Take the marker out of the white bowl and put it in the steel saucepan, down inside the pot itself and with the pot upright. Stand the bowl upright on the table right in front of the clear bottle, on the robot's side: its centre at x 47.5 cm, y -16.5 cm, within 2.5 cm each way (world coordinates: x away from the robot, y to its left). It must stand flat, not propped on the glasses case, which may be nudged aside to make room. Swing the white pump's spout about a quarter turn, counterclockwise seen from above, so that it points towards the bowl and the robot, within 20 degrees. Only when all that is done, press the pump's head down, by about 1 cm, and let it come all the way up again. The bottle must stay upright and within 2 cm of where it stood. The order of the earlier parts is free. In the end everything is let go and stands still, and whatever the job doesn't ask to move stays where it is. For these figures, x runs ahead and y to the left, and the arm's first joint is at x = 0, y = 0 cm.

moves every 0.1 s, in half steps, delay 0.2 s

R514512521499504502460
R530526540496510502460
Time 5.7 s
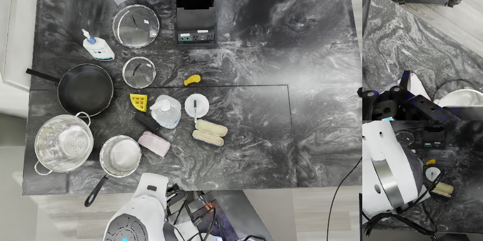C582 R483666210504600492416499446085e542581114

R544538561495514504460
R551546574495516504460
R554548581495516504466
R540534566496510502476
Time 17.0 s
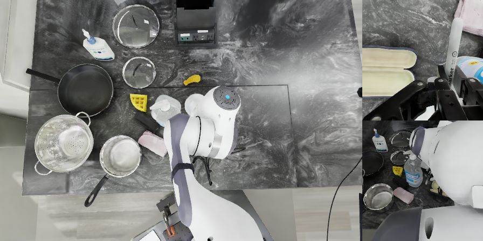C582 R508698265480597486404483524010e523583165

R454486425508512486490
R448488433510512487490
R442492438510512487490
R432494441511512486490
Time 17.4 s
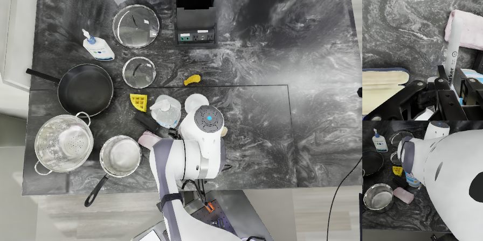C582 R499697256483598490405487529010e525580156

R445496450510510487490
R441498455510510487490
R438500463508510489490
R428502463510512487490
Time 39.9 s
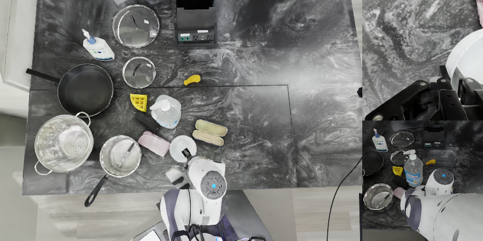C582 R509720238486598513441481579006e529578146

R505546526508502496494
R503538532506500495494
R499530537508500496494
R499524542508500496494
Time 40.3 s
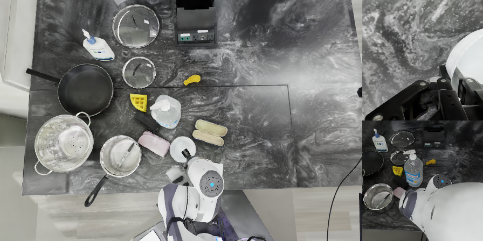C582 R509728238486598513441481579006e525579153

R497518543508502496494
R496514545506502495494
R494510548508502496494
R492508550508500496494
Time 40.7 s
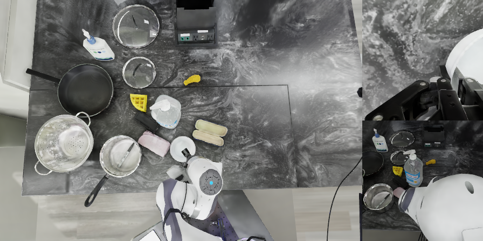C582 R509731239486598513441481579006e523580158

R492506550508500496494
R496506545508500496494
R498504539506502495494
R499504534505502496494
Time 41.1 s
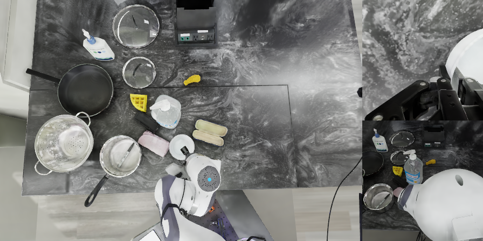C582 R508731241486598514441481578006e522581160

R501502531505502496494
R500502530507502498494
R500500530507502498494
R501502526505502496494
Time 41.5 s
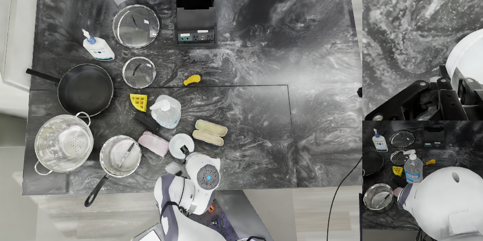C582 R508732242486598514441480579006e521581161

R501502518
R500502510
R502502504
hold
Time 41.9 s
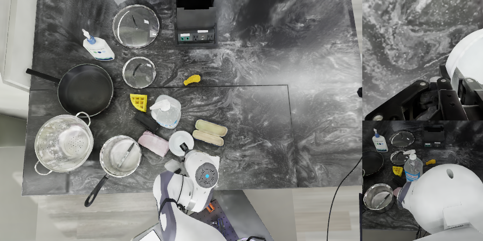C582 R507732245487598516441479578006e520582163

hold
R501496498
hold
hold
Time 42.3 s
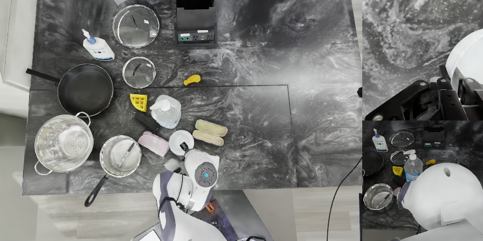C582 R508732246487598516442480579006e520582163

hold
hold
hold
R500498497
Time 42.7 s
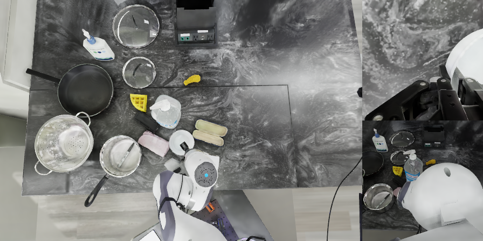C582 R508732246488598516442480579006e520582163

R500498497502500501526
R500498497502500501526
R500498497500500500524
R500500493500500500515
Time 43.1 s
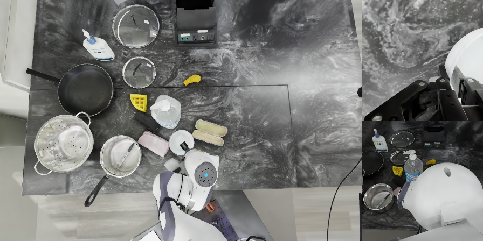C582 R508732246488598517442479579017e520582163

R502504491499500502506
R502506491
R502506491
R500504493
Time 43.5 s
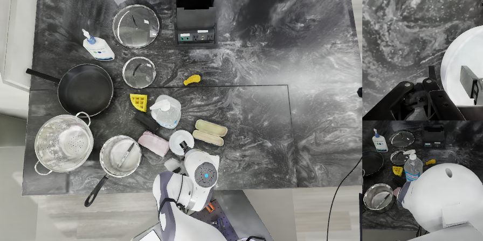C582 R508731246488598517442479579032e520582163

R501502496
hold
hold
hold
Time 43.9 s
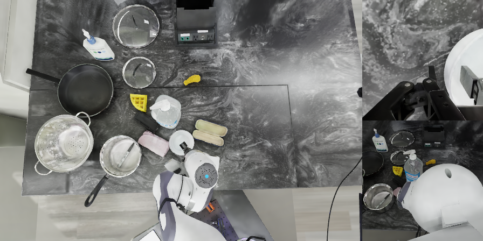C582 R508732245487598517442479579032e520582163

R502474497
R506446492
R508404486498500499518
R509370479497502500518
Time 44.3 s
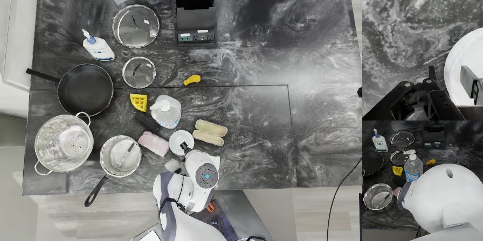C582 R508730246488598517441479578032e522581159

R501346486494506501515
R499336492493512500506
R494336505492514497500
R491340518490516493500
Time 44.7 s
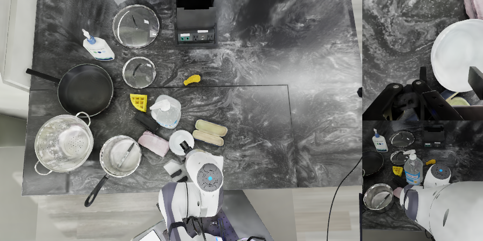C582 R508711246487598516441479578050e530578145

R488346529489516492500
R491352536487516490500
R490358546487518488500
R490362553487518488500
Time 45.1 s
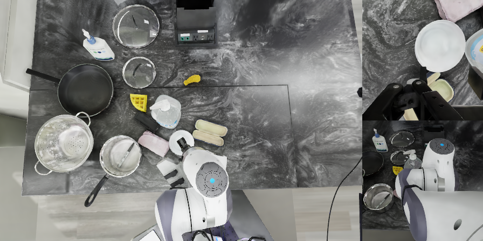C582 R505687248487598514445481582050e534577132

R483374572487520485500
R476384587485520483500
R472418599485520483500
R469448607484518485500
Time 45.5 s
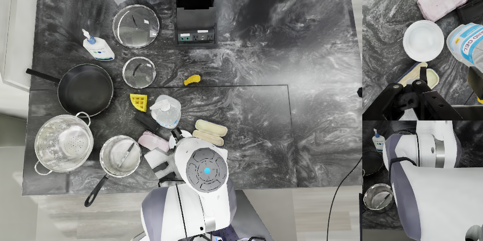C582 R500664254489599511450485585050e532577133

R469470610484518485500
R478490589485516486500
R475498589487514488500
R471500588488514489500
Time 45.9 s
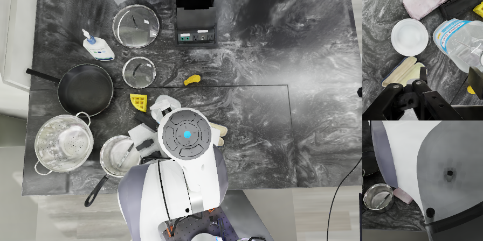C582 R495656266493600507454491588050e528578144

R469500587488514489500
R469500580490514490500
R477504563492512491500
R482506554492512491500
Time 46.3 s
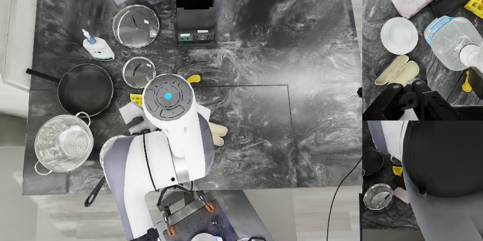C582 R491655276495600504457494590050e523580155

R484506548493512492500
R484506543493512492500
R485508539493512492500
R485508536493510492500
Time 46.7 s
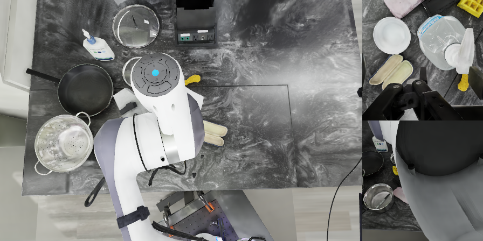C582 R488655281497600503458496591050e520582162

R486510535495510494500
R487510533495510494500
R489510532495510494500
R489508527495510494500
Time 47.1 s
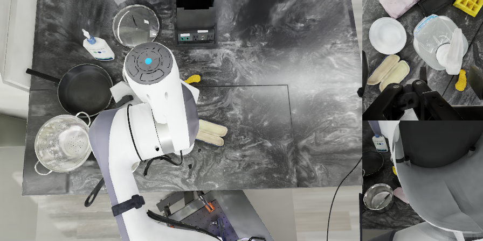C582 R487655285497600502459497591050e519584166

R491508521495510494500
R494508518494510495500
R495508514494510495500
R498508513496510495500
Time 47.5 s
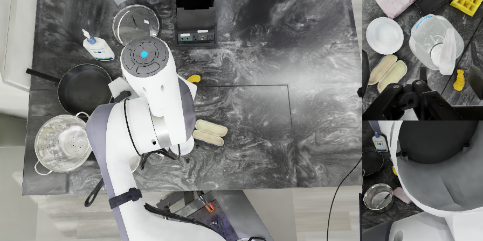C582 R486655286498600502459497591050e518585169

R498508513496508495500
R499508512496506495500
R500506510498504496500
R504502508
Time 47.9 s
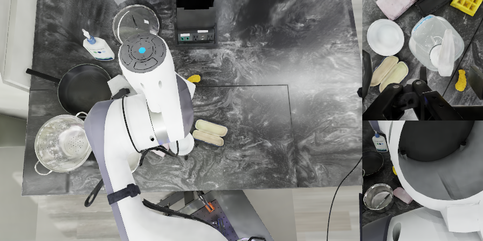C582 R485656287498600500462499592050e517586170

R506498505
R507496500
R504496498
R502498497
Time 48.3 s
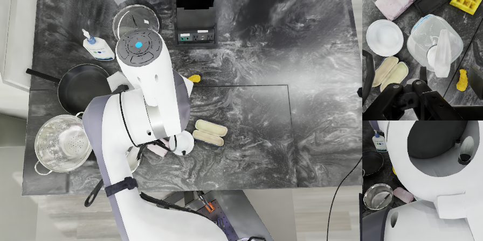C582 R485656288499600499463500593050e516587172

R504500495
R504500495
R504500495
R502500497
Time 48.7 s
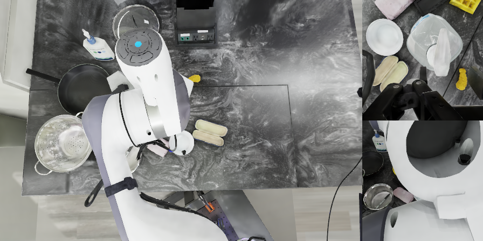C582 R485656288500600500463500593050e516587172

R501500496
R501500496
R501500496
R501500496
R501500496
R501516496500500500492
R501530496500498500492
R500536497500498500494
R498536503
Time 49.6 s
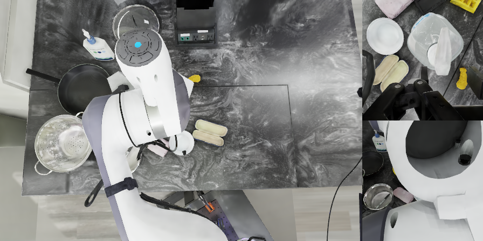C582 R486657288500600499463501593042e516587172

R496532509
R496528512506496502500
R496526512506496502500
R498526513506496502500
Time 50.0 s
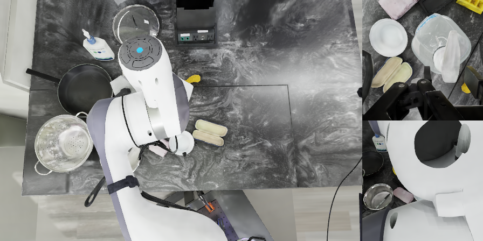C582 R486662286501600497462503593042e516587172

R498526513506496502500
R498522513506496502500
R498516513504496501500
R498510513504496501500
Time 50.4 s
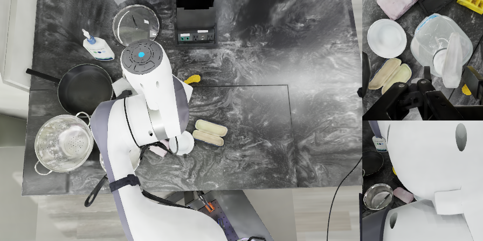C582 R486665286501600498462502593042e516587172

R496506515506496502500
R496506515506496502500
R496506515506496502500
R497506510
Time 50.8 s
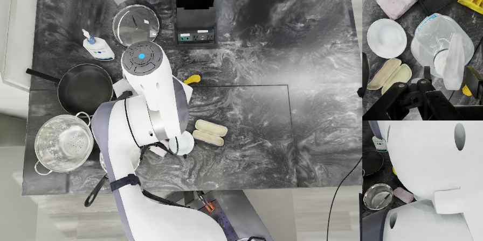C582 R486665287501600498462502593042e516587172

R498504506
R499502504
hold
hold
